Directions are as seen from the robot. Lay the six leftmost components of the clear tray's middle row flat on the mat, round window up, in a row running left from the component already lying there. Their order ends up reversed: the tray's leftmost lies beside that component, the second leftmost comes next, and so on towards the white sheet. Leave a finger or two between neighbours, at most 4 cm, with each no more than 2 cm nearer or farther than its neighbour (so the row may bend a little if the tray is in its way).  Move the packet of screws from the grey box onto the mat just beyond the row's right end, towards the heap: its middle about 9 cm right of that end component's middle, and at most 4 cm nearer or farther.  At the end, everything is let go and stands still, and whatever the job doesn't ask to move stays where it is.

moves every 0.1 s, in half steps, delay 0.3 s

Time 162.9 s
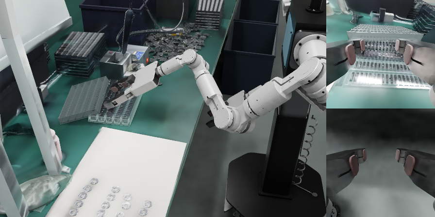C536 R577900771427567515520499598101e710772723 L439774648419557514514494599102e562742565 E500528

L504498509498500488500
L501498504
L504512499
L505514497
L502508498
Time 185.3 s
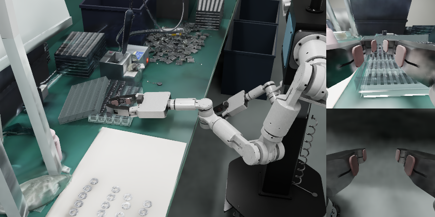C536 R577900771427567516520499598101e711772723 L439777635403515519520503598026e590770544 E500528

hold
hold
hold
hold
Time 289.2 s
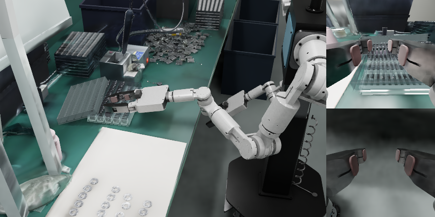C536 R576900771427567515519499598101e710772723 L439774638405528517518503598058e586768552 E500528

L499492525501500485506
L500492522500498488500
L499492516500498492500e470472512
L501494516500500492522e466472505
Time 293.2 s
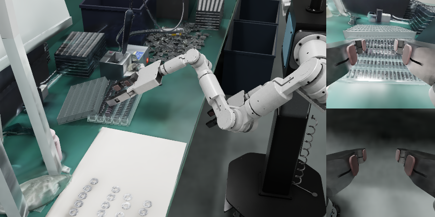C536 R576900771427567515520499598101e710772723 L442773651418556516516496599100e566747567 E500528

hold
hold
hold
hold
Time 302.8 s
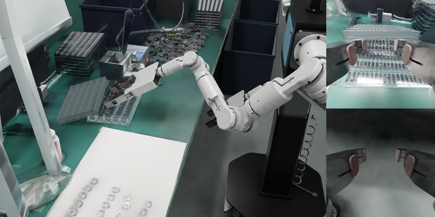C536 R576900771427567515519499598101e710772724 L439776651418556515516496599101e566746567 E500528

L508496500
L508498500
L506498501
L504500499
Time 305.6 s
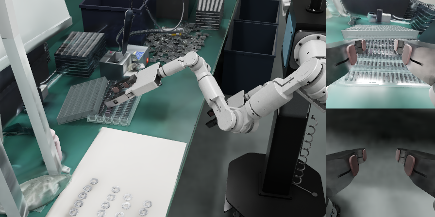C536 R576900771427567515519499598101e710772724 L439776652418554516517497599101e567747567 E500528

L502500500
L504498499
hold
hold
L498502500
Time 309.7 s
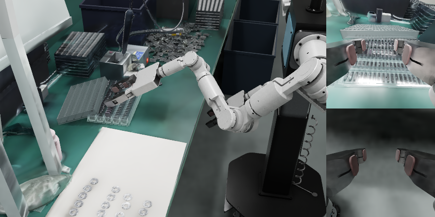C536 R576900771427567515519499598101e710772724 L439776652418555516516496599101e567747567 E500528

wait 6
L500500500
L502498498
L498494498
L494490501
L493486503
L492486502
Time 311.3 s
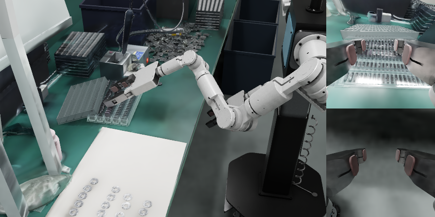C536 R576900771427567515519499598101e710772723 L438774650417554515516496599075e566747565 E500528

L499492476500500510500
L499494484
L502498487498502513486
L503498483498502521487
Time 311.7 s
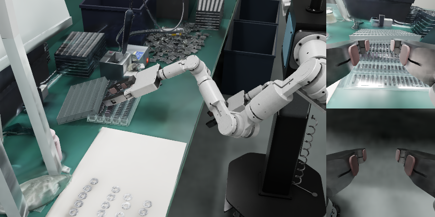C536 R576900771427567515520499598101e710772723 L437772645414548516516497599078e568751560 E500528

L505506483499502515500e544544483
L503510485500502512490e547544489
L505508485501500514490
L505508485498500513500
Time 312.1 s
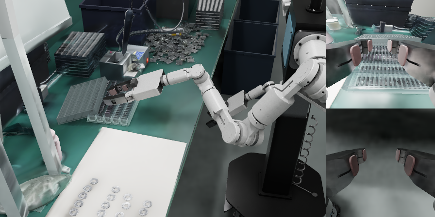C536 R577900771427567515520499598101e710772723 L438771642409537517518499598054e573757554 E500528

L506508487498502511500
L502504491499502506500e530522496
L502504491500500508488e533524502
L502506489500500510487
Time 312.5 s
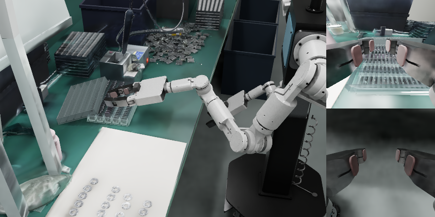C536 R577900771427567515520499598101e710772723 L439772640406529518519501598049e580764551 E500528

L502506489498500511500
L502504489500500510500
L501504494500502508505
L501504494498500509500e522512498
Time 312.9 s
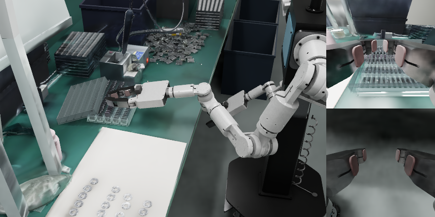C536 R576900771427567515520499598101e710772723 L439771638404522518518501598031e584767549 E500528

L501504496499500504496e520512506
L499508496
L498506498
L498504500498500500505
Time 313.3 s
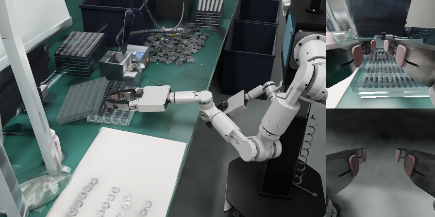C536 R576900771427567515520499598101e710772723 L439772637403517518519502598030e587769547 E500528

L500502500
L500504500
L498504500
L498504498
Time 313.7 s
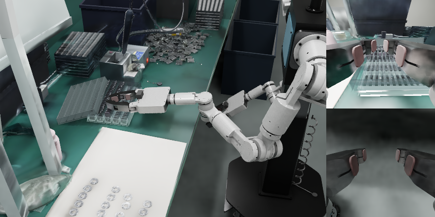C536 R576900771427567515520499598101e710772723 L439773637403517518519502598029e588769547 E500528

L500504498500500500506
L500504500500500500505
L498504500
hold
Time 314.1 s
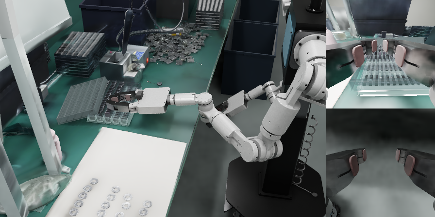C536 R576900771427567515520499598101e710772723 L439774637403517518519502598032e588769547 E500528

hold
hold
L500498500498500502505
L500500500498500502505
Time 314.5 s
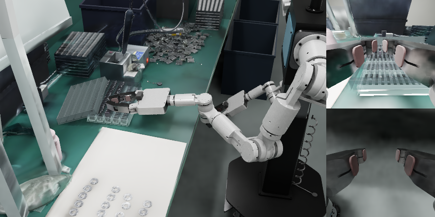C536 R576900771427567515520499598101e710772723 L439775637403517518519502598025e588769547 E500528

hold
hold
hold
hold
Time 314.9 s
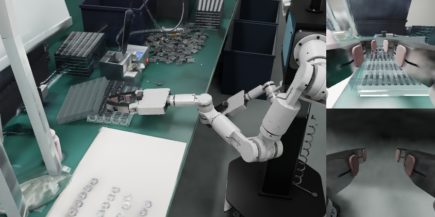C536 R576900771427567515520499598101e710772723 L439774637403517518519503598031e588770547 E500528

L500500500500500500505
L500500500500500500505
hold
hold
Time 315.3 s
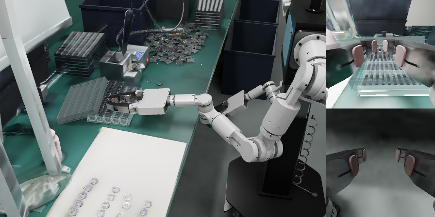C536 R576900771427567515520499598101e710772723 L439775637403517518519503598032e588770547 E500528

hold
hold
L500498500500500500505
hold
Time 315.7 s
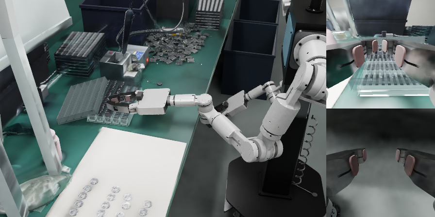C536 R576900771427567515520499598101e710772723 L439775637403517518519503598027e588770547 E500528

hold
hold
L500500500500500500506
hold
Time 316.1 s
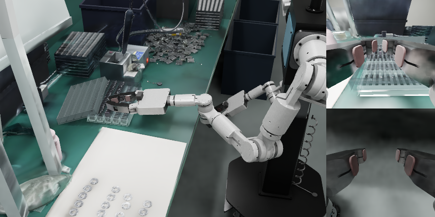C536 R576900771427567515520499598101e710772723 L439775637403517518519503598024e588770547 E500528

hold
hold
L500500500500500500505
L500500500500500500505
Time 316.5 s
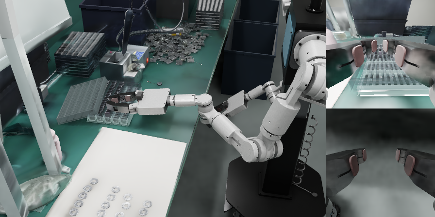C536 R576900771427567515520499598101e710772723 L439775637403517518519503598026e588770547 E500528

hold
hold
hold
L500498500500500500505
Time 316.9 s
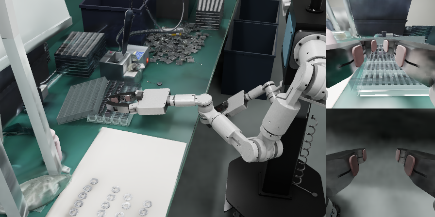C536 R576900771427567515520499598101e710772723 L439775637403517518519503598026e588770547 E500528

L500500500500500500505
hold
hold
hold
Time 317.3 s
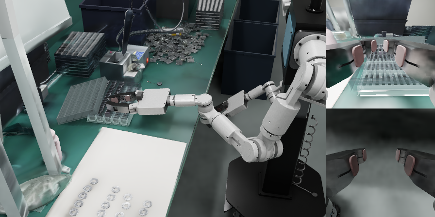C536 R576900771427567515520499598101e710772723 L439775637403517518519503598031e588770547 E500528

L500498500500500500505
hold
hold
hold
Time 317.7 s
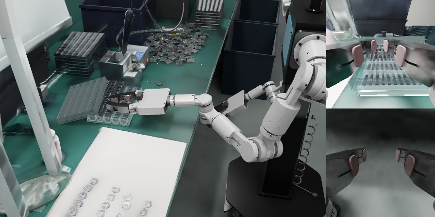C536 R576900771427567515520499598101e710772723 L439775637403517518519503598032e588770547 E500528

L500500500500500500505
hold
hold
hold
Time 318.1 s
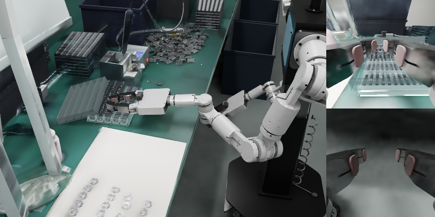C536 R576900771427567515520499598101e710772723 L439775637403517518519503598032e588770547 E500528

hold
hold
L500500500500500500505
L500500500500500500505
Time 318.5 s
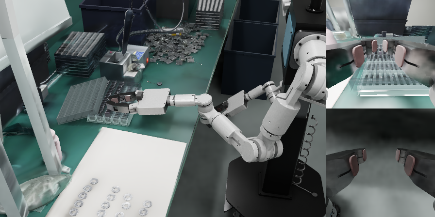C536 R576900771427567515520499598101e710772723 L439775637403517518519503598027e588770547 E500528

hold
hold
hold
L500500500500500500505
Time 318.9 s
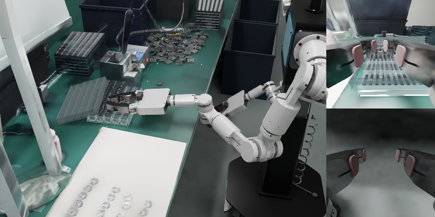C536 R576900771427567515520499598101e710772723 L439775637403517518519503598025e588770547 E500528

hold
hold
hold
hold
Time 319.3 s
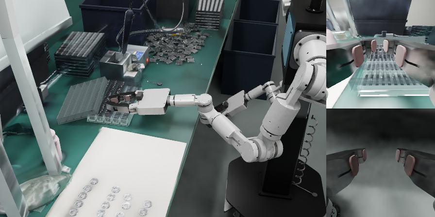C536 R576900771427567515520499598101e710772723 L439775637403517518519503598031e588770547 E500528

L500502500500500498506
L500502500500500498505
L500502502
L500504502
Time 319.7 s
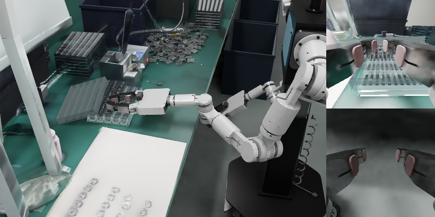C536 R576900771427567515520499598101e710772723 L439775637403517518519503598033e588770547 E500528

L498504500
L498506500500500498506
L500504500
L498502500
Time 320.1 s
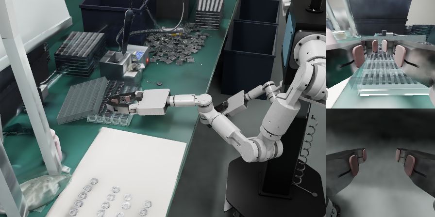C536 R576900771427567515520499598101e710772723 L439776637403517518519503598033e588770547 E500528

L498504500
L498504500
L500504500
hold
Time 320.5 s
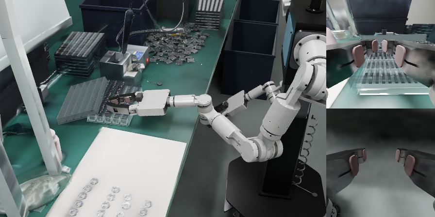C536 R576900771427567515520499598101e710772723 L439777637403518518519503598031e588770547 E500528

hold
hold
hold
hold
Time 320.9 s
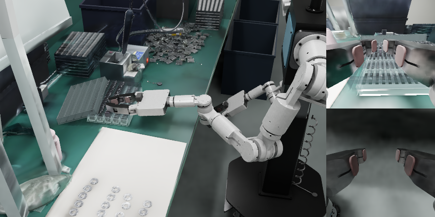C536 R576900771427567515520499598101e710772723 L438777637403517518519503598028e588769547 E500528

hold
hold
hold
hold
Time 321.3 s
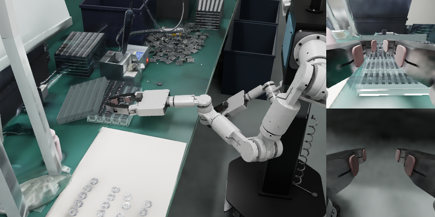C536 R576900771427567515520499598101e710772723 L438777637403518518519503598031e588769547 E500528

hold
hold
hold
hold
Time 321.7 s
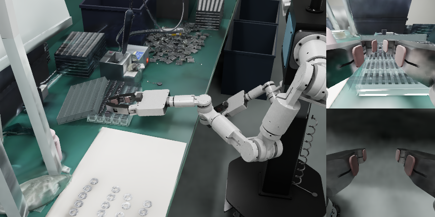C536 R576900771427567515520499598101e710772723 L438777637403518518519503598030e588769547 E500528

hold
L498500502
L499500504
hold
hold
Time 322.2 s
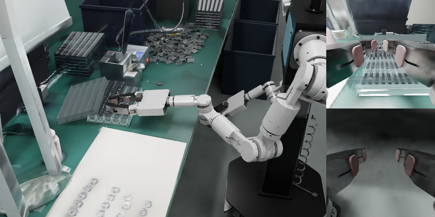C536 R576900771427567515520499598101e710772723 L438777637403518518519503598029e588769547 E500528

L500500500500500500494
hold
L498500500
hold
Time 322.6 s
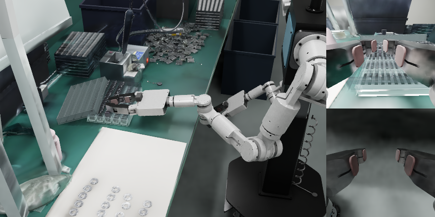C536 R576900771427567515520499598101e710772723 L438777637403518518519503598026e588769548 E500528

hold
hold
hold
hold
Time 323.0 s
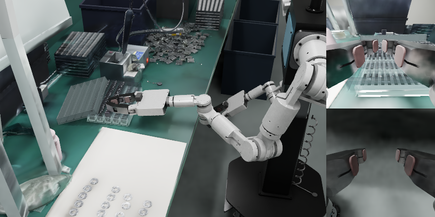C536 R576900771427567515520499598101e710772723 L438777637403518518519503598024e588769548 E500528

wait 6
L500498500
hold
L498500500
L498498500500500500496
hold
hold
hold
hold
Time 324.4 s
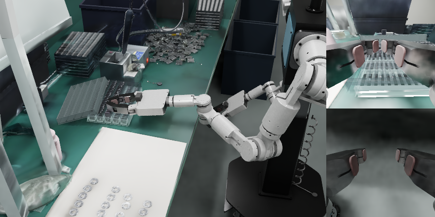C536 R576900771427567515520499598101e710772723 L438777637403518518519503598019e588769548 E500528

hold
hold
hold
hold
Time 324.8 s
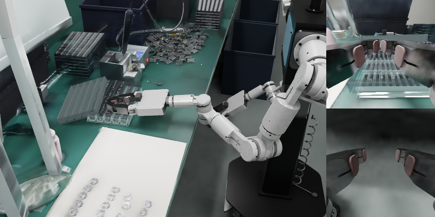C536 R576900771427567515520499598101e710772723 L438777637403518518519503598018e588769548 E500528

hold
hold
L500502500
hold
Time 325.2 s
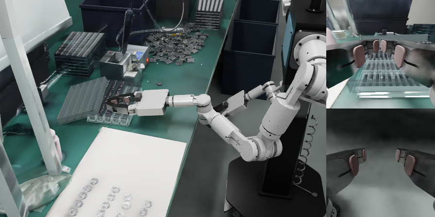C536 R576900771427567515520499598101e710772723 L438777637403518518519503598019e588769548 E500528

L500502500
L500502500500500500505
L500502500500500500505
hold
hold
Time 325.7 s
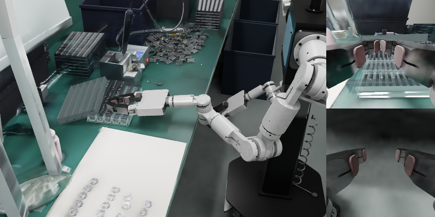C536 R576900771427567515520499598101e710772723 L438777637403518518519504598022e588769548 E500528

hold
hold
hold
hold
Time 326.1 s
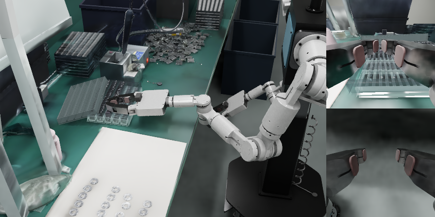C536 R576900771427567515520499598101e710772723 L438777637403518518519503598022e588769548 E500528

hold
hold
hold
L500502500
hold
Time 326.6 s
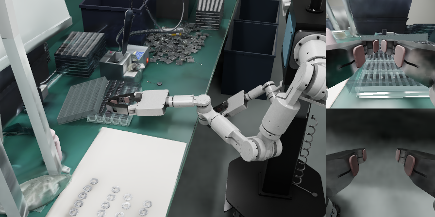C536 R576900771427567515520499598101e710772723 L437777637403517518519503598022e588769548 E500528

L500502500
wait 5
L500504500
hold
L500502500
L500502500
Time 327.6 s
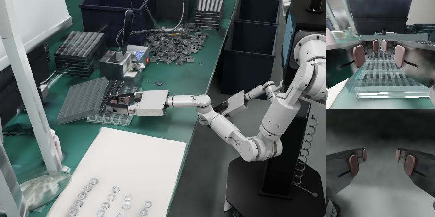C536 R576900771427567515520499598101e710772723 L437777637403517518519503598022e588769548 E500528

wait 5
L500496500
L500492500
L502486498
L502480500
L501476506500500492540
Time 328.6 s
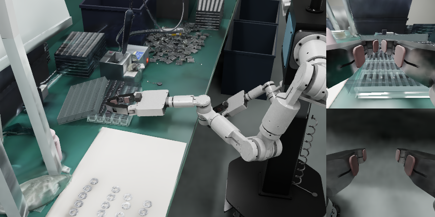C536 R576900771427567515520499598101e710772723 L438777637403518518519503598022e588769548 E500528

L502474512498500482540
L501470518500500480517
L501476524502498481523
L499486529503498483521
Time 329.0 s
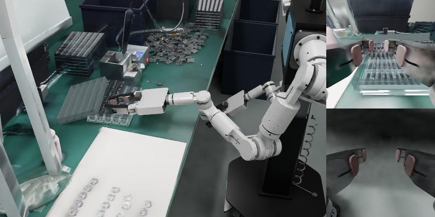C536 R576900771427567515519499598101e710772723 L439775637405528517519503598064e585767552 E500528

L500490531501500484506
L501492524502500487500
L502492520502498487517
L501496518499498486519e463462519
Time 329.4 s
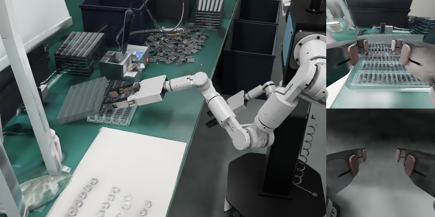C536 R576900771427567515519499598101e710772723 L439773643409539517518500598085e580762559 E500528

L501496518500498488505e459460510
L499492516500500490500
L501494516500500492500
L500496508
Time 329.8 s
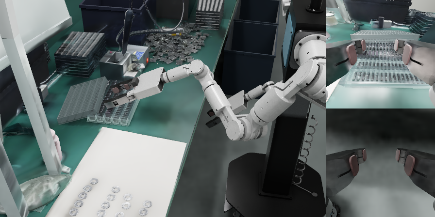C536 R576900771427567515519499598101e710772723 L440772647413547516517498599102e575756565 E500528

L501500506501498496500e481480496
L505504505501498494500e476478494
L504498507499500496500
L503500506499500496500
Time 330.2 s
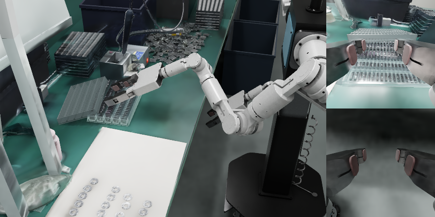C536 R576900771427567515519499598101e710772723 L441773650416552516516496599102e571751568 E500528

L503502504
L501500504502500498500
L502502502e488490492
L500502500e490492490
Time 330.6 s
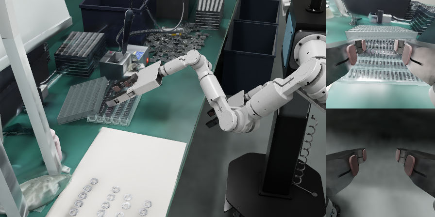C536 R576900771427567515519499598101e710772723 L441773650418555515516496599102e568748568 E500528

L498502498
L500504498
hold
L500502498
